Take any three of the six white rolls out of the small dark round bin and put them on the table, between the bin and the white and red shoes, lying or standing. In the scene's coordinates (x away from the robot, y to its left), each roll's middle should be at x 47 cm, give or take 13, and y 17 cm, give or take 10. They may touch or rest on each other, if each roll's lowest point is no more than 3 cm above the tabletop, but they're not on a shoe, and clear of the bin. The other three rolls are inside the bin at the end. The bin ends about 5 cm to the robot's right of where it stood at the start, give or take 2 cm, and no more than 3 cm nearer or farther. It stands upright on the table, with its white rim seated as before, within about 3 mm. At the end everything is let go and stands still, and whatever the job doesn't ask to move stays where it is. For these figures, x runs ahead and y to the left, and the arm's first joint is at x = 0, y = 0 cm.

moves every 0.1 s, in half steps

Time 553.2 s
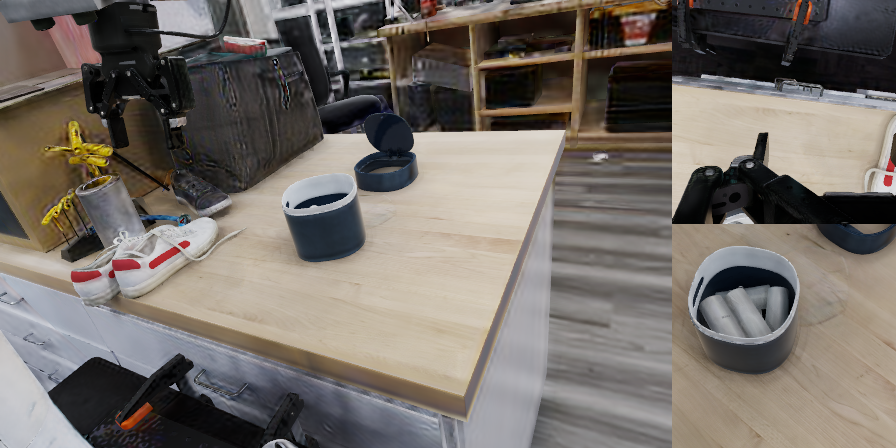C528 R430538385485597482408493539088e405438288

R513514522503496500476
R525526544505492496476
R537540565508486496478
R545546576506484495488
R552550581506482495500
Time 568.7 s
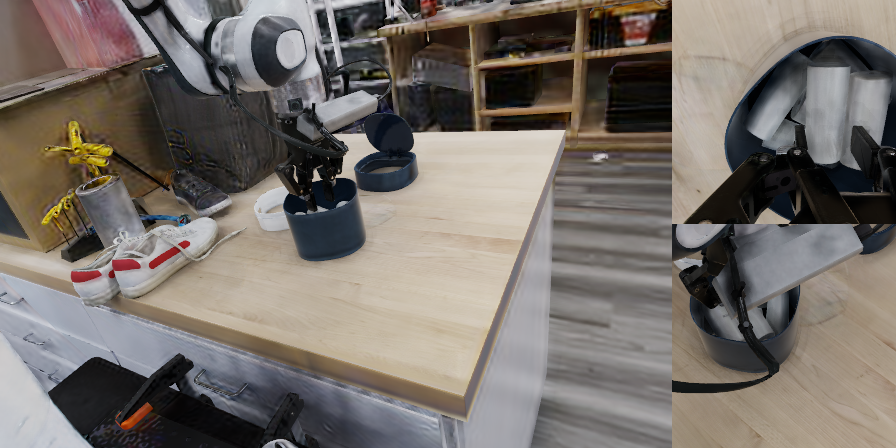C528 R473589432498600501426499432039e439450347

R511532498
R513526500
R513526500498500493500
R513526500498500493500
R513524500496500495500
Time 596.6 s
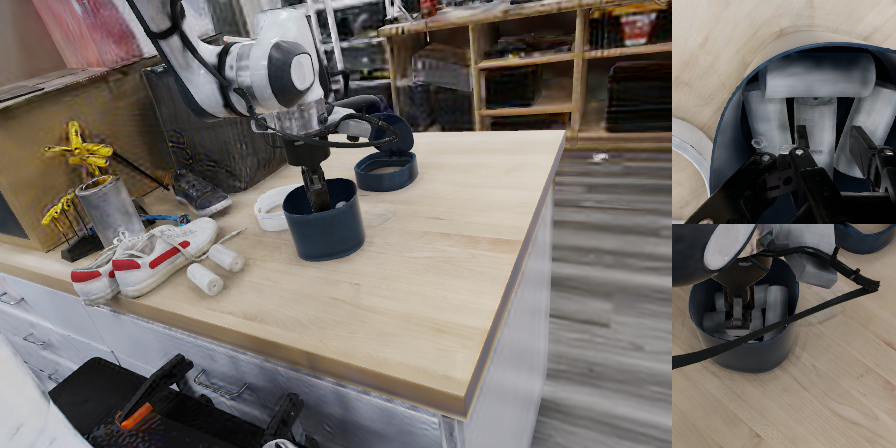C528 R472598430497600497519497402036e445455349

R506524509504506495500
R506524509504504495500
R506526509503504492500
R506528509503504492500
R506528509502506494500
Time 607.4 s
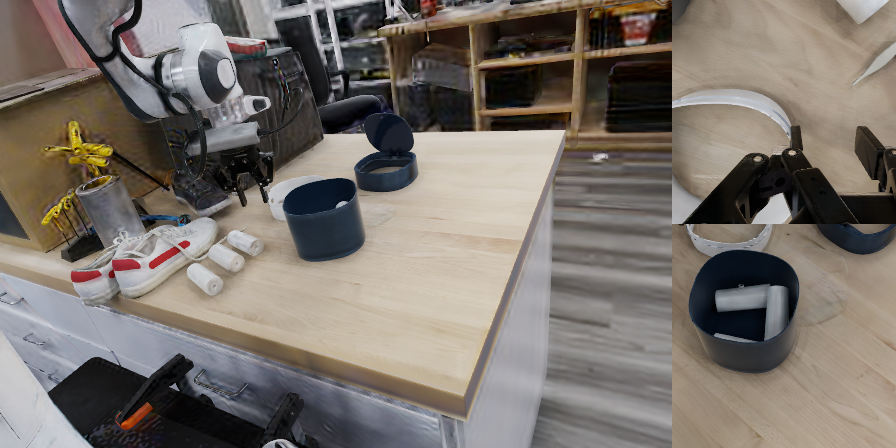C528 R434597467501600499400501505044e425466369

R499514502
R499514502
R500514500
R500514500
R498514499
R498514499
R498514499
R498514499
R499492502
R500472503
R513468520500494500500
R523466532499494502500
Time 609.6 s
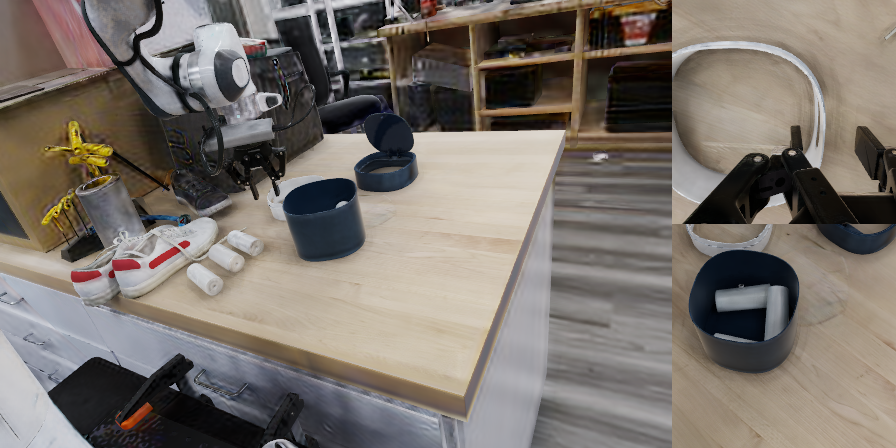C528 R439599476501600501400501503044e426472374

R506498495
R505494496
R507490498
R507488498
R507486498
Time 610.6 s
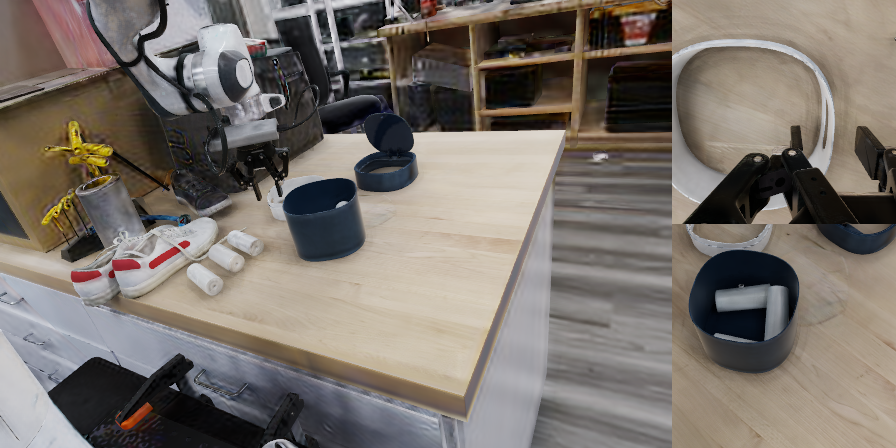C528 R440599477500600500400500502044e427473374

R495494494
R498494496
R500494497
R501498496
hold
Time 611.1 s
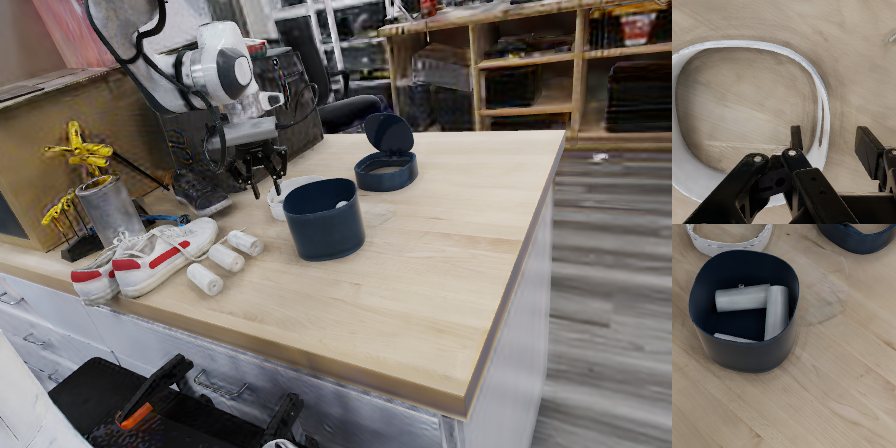C528 R440598476500600500400500502044e427473374

R500502497
R498502496
R498502496
R500502497
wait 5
R500498500500500500460
R500498500500500500460
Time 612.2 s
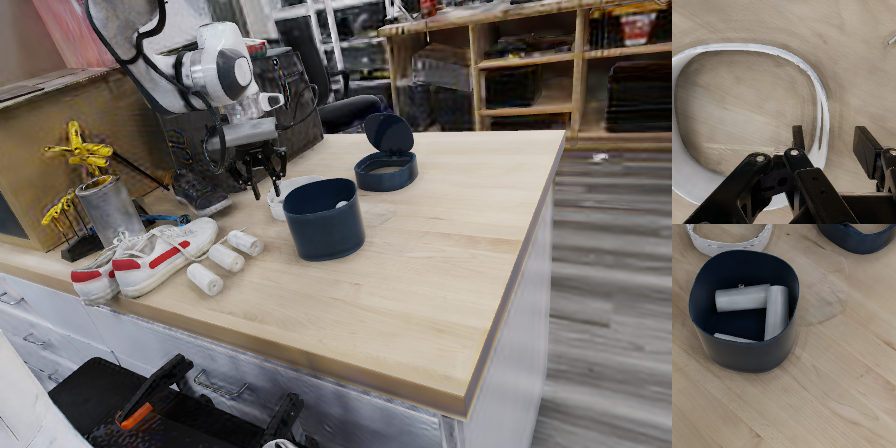C528 R440598476500600500400500502037e427473374

R500498500500500500460
R500498500500500500468
R501500498500500500477
R501500498500500500486
R501500498500500500495
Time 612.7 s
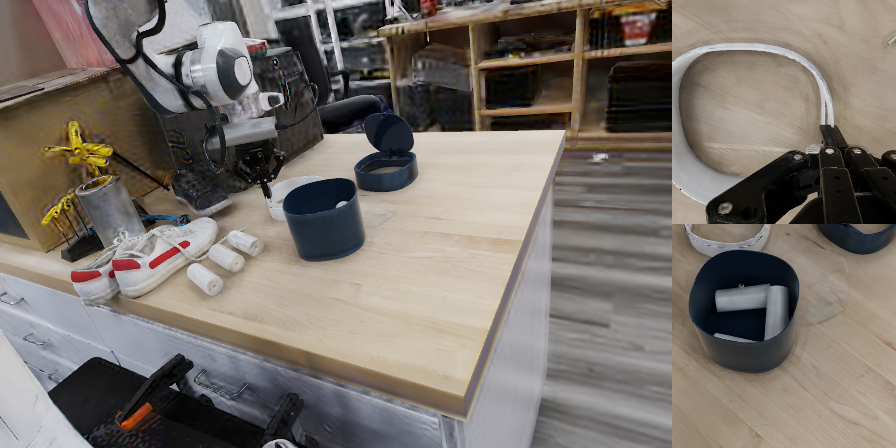C528 R440598476500600500400500502002e427472373

hold
R500474500
R500450500
R500410500502500504498
R498380499502500507498
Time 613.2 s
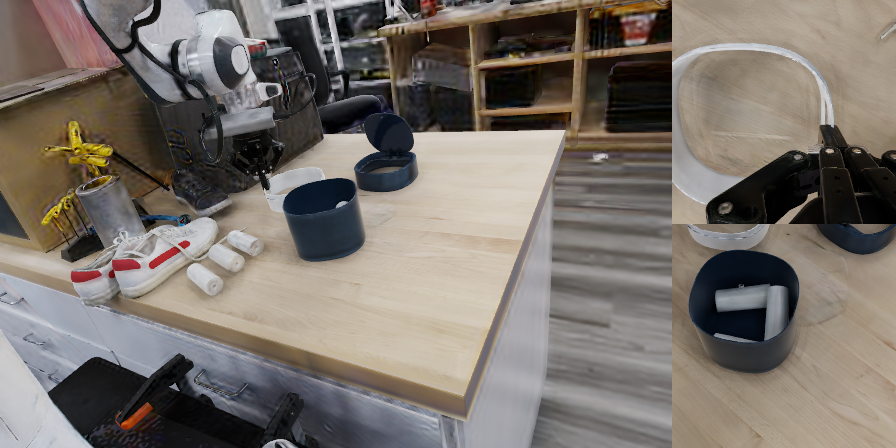C528 R440591477500600501400500502002e427469371

R496360495504500511498
R496354492506500512498
R498374479504498511498
R501396466504498511498
R508438439503498510498
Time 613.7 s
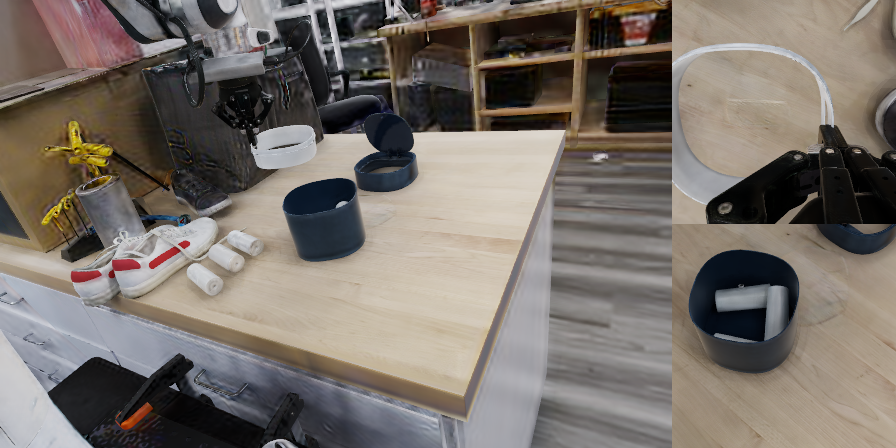C528 R441566475494600505400494502002e428458361

R514472418503498510498
R513492420501498508498
R515502416504500508498
R515504419510500507498
R518504419510500507498
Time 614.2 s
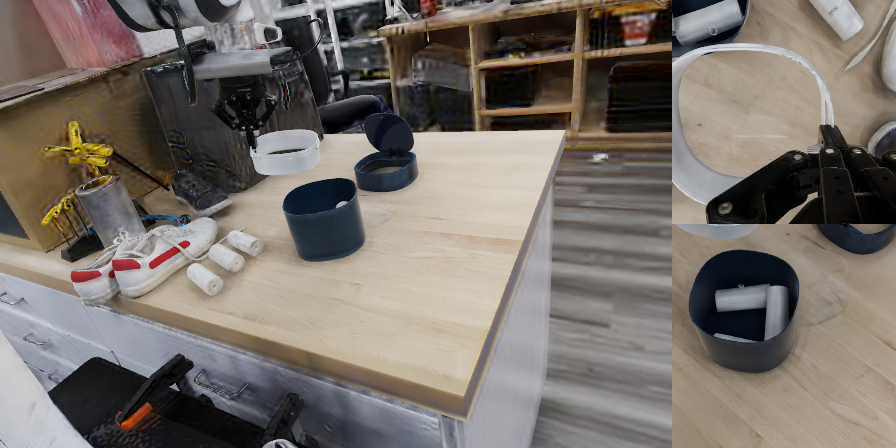C528 R444565459488599504401488502002e428450351

R521502416511500506498
R520498423511500506498
R517496433511500506498
R512494447510500503498
R508494469510500503498
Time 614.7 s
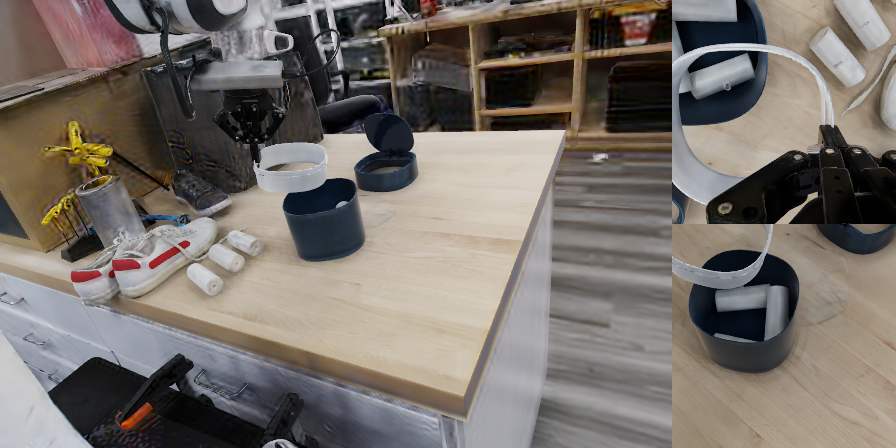C528 R448566444484599505401484502002e427444341

R507494480509500502498
R507494488509500502498
R509494492510500500498
R509494494510500500498
R510492497510500500498
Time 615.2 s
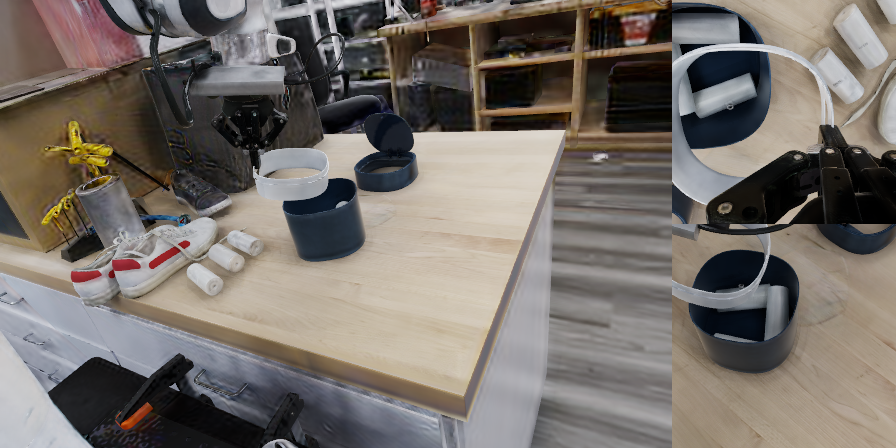C528 R448567438482598507402482502002e426442337

R508492499510500500498
R510492500509500502498
R509492504507500500498
R510492510508500499498
R508490516508500499498
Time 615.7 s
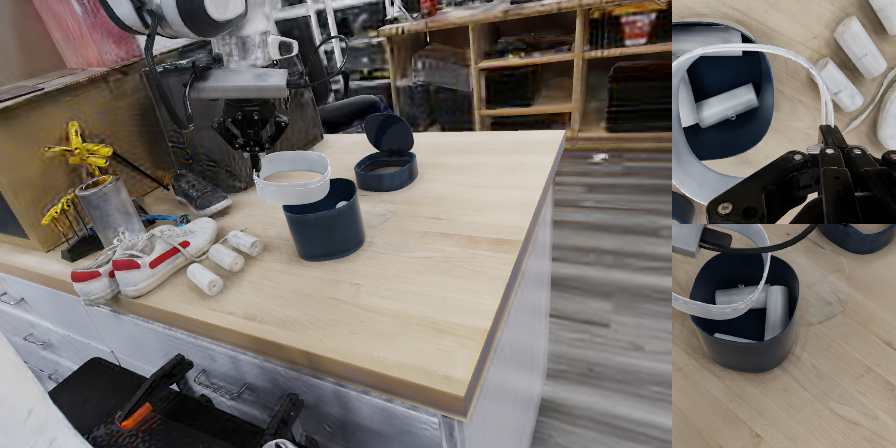C528 R449567435481598507402481502002e425441335

R506490519508500499498
R506490519508500499498
R506492522508500499498
R505494516
R503496512
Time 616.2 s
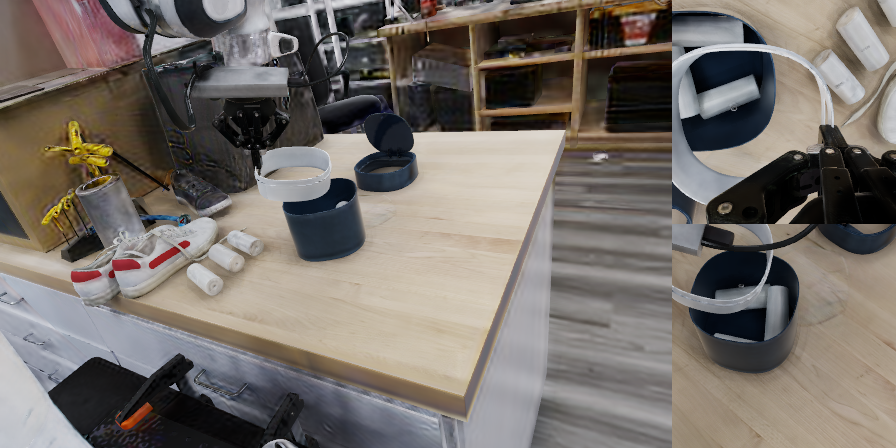C528 R450566436482598510402482501002e425441334

R502498507
R501498506
hold
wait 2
R516504492499502502498
R532510481498504503498
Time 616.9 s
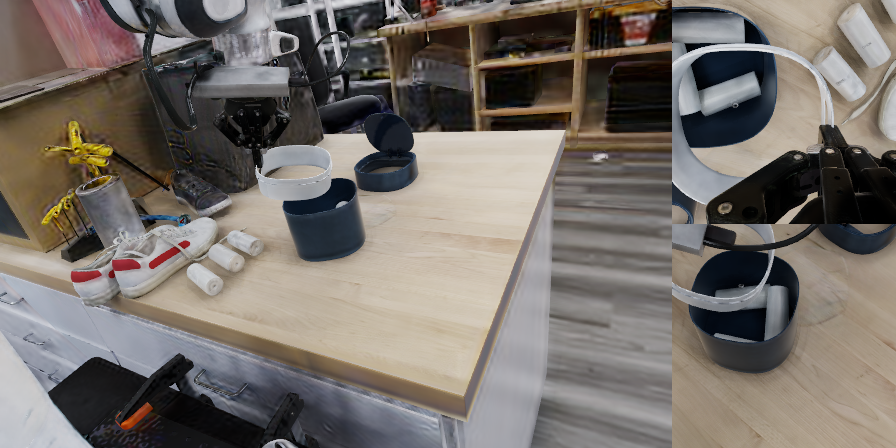C528 R450566437482598511402482501002e425441334

R541516475
R542522471
R533526472
R527528478
R520528483
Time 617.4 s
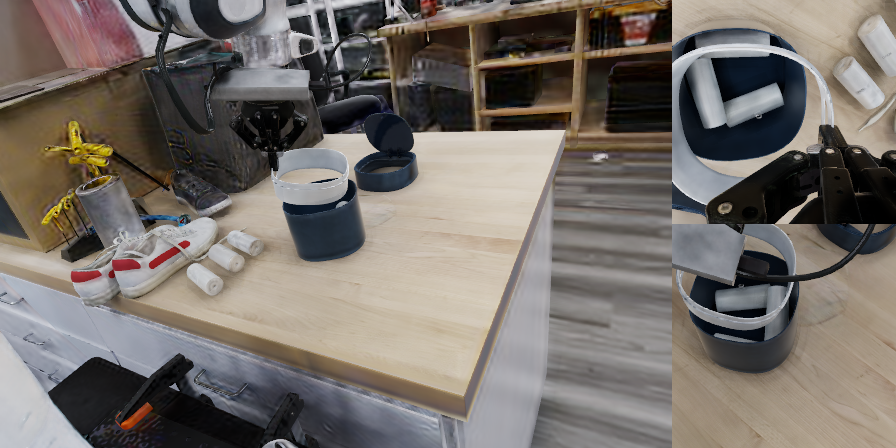C528 R457567433481598511402481503002e427441334

R519526484
R522526484497500498498
R525526484495500496498
R526530485493500490498
R526536485491500486498
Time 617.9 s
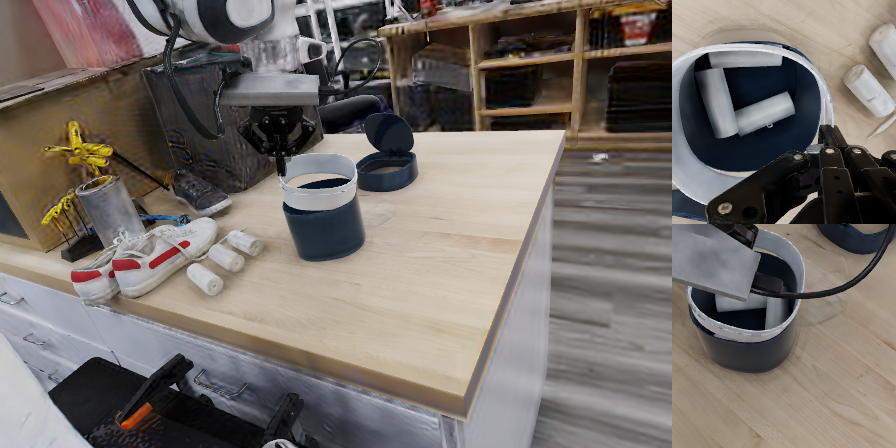C528 R460570431482598510402482503002e428441334

R528542483487500480498
R528548483484502478498
R526552485484504478498
R525550486486504479498
R524544488489504482498
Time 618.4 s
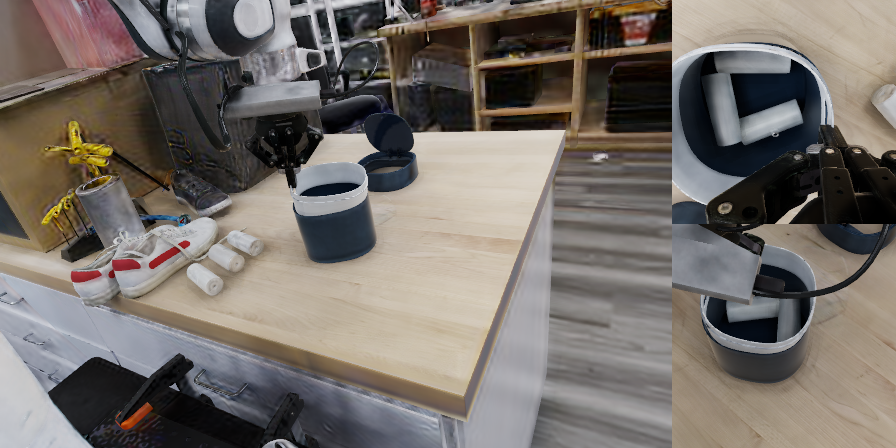C528 R464575428492600504400492502002e429443337

R524538488491504486498
R522534487494504488498
R522530487493504490498
R521530488493504490498
R521528488494504491498
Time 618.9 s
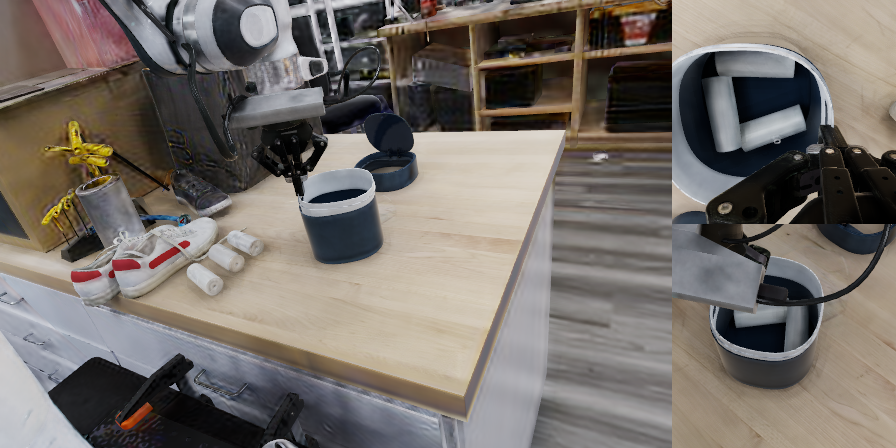C528 R466579427496600502400496502002e430443339

R520526490496504492498
R517522490495504494498
R514520491495504494498
R513518492495504494498
R512516494495504494498
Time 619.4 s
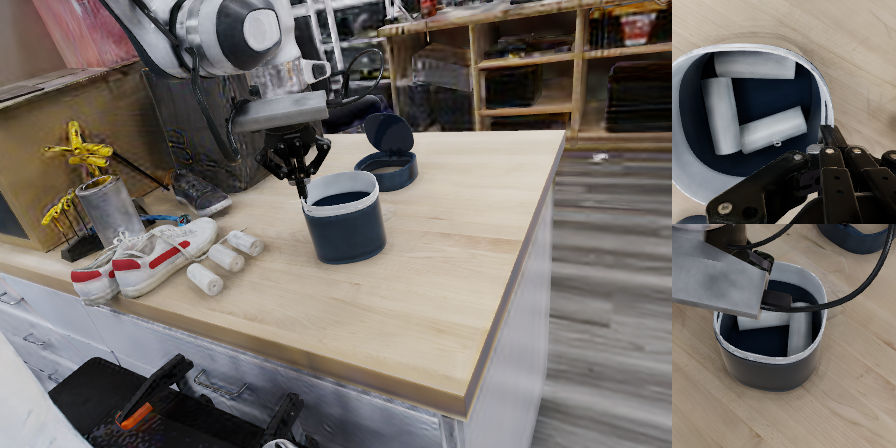C528 R467580427497600502400497502002e430444339

R510516493495504494498
R509516494495504494498
R508514496496504495498
R506510499
R503504500
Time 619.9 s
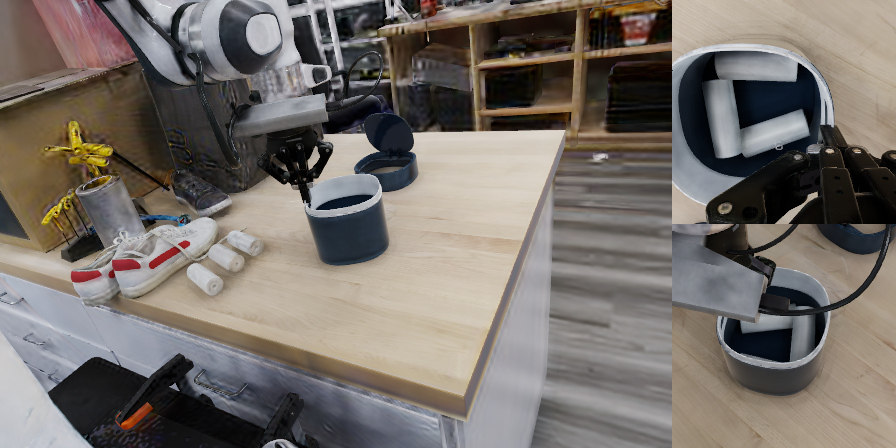C528 R468582426500600500400500504002e430444340

hold
hold
hold
hold
hold
R500500500500500500540
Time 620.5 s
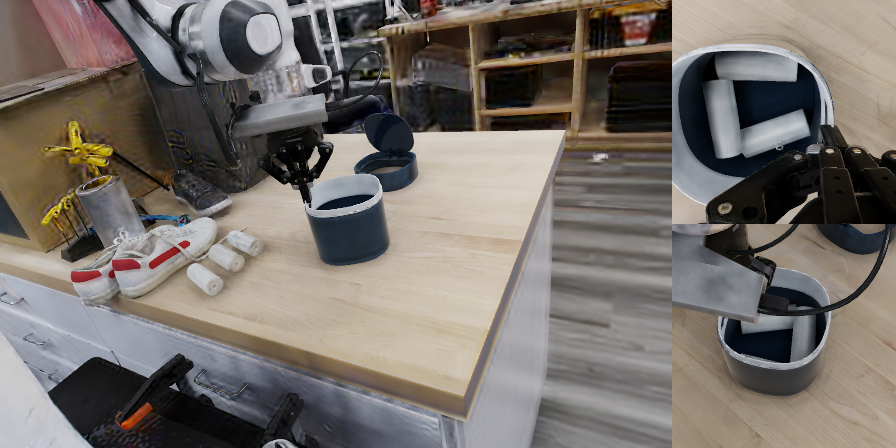C528 R469582426500600500400500504003e430444340

R500500500500500500540
R500500500500500500540
R499498502502500501537
R498474503502500501528
R498452503502500501520
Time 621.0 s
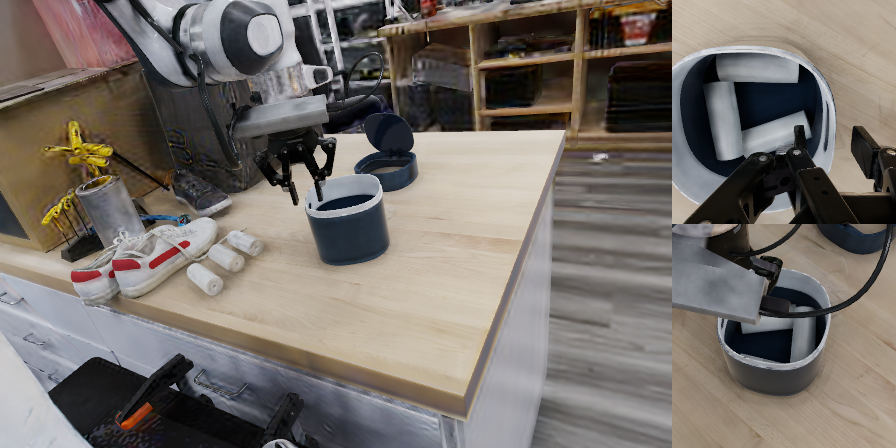C528 R469582426500600500400500504043e430444340

R495414496502500501511
R488382486
R484374478
R480378473
R481416476
